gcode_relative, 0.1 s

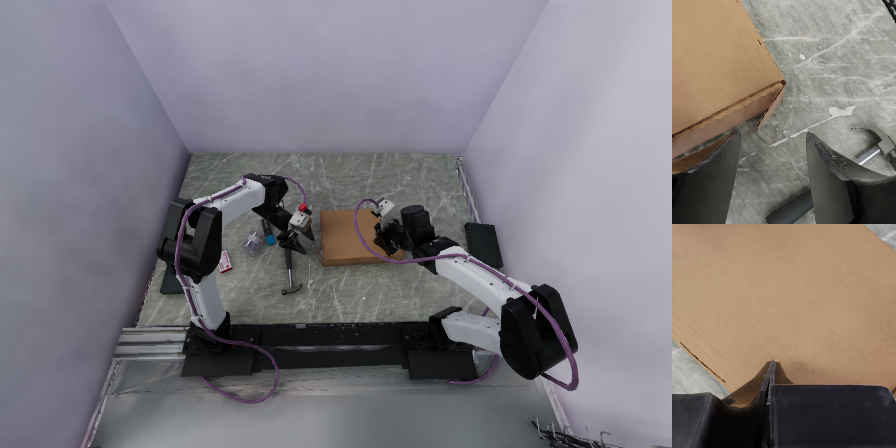R 274 -144 97, 55 55 -62, 70 -71 0, 0. L 258 69 103, -38 -77 -51, -90 43 2, 50. Camera -124 5 855, 52 -3 -86, -2 -100 2

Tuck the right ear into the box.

T1 G91 G1 X0.5 Y0.2 Z-3.6 A0.0 B-0.2 C1.3 S0.0
T2 G91 G1 X-3.3 Y-1.4 Z-6.9 A-0.1 B-0.6 C0.5 S71.5
